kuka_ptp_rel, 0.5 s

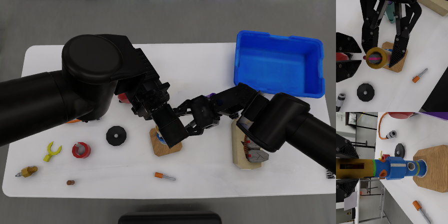R joints -71 -41 88 -85 134 -1 -56, 429 18 201, -25 82 -51, -96 -29 0, 36. L joints 62 160 54 -91 23 -1 -63, 470 41 243, 1 -3 -100, -52 85 -3, 13. Camera 302 -1 849, 27 1 -96, 0 -100 -1

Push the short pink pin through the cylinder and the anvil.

R: GRIP(24.2)
L: PTP_REL {A1 0.12, A2 0.03, A3 0.00, A4 -0.22, A5 0.03, A6 0.35, A7 0.20}
L: GRIP(0.0)
